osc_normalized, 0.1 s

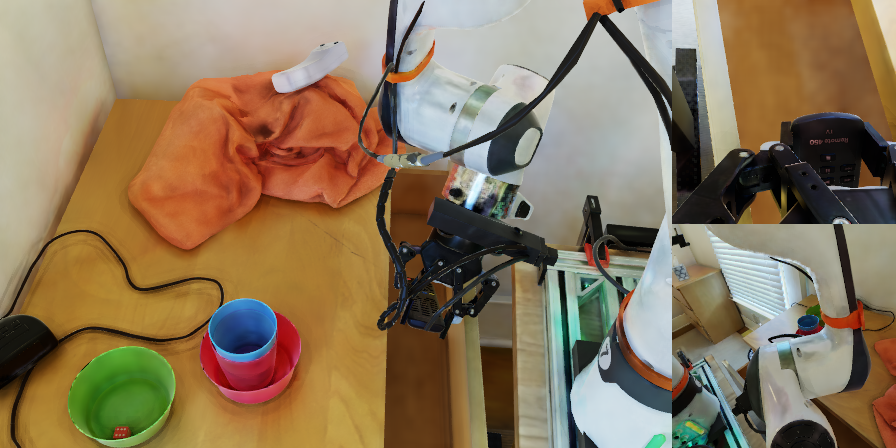R 236 -126 -26, 25 56 -79, 97 -12 22, 52. Camera 267 442 774, 10 -67 -74, -99 -15 0

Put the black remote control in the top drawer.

[0.000, 0.000, 0.000, 0.000, 0.000, 0.000, 0.74]
